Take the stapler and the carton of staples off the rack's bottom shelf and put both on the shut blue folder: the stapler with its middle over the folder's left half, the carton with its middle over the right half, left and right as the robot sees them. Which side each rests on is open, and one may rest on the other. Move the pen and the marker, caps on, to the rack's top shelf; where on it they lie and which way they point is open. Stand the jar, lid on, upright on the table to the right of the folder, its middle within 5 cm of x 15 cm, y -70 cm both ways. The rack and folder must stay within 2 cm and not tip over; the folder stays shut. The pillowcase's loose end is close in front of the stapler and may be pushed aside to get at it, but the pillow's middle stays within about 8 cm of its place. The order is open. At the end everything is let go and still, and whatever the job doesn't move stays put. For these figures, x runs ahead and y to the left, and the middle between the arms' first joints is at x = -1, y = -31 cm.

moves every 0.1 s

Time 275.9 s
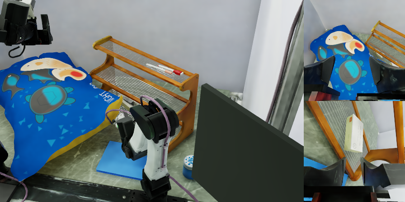C538 R499746513525535590561422513039 L399648535509528596600496492088

R500494498511513524512
R500494501512514524519
R501493504514514524512
R501492507515515525519
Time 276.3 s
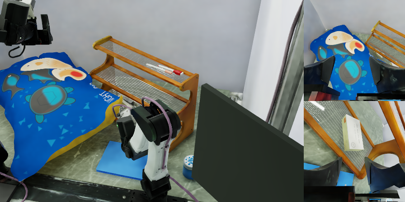C538 R499745513529533590577436498061 L399648535509528596600496492088

R501491509517515525512
R502493510517515525519
R502494511517516525512
R502494511517516526514
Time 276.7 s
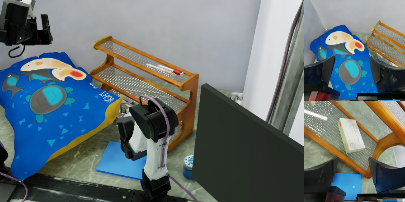C538 R499745514534529589587454481082 L399648535509528596600496492088

R502493512517516526507
R502492516518515526505
R502493519519514527500
R502495519518511525500
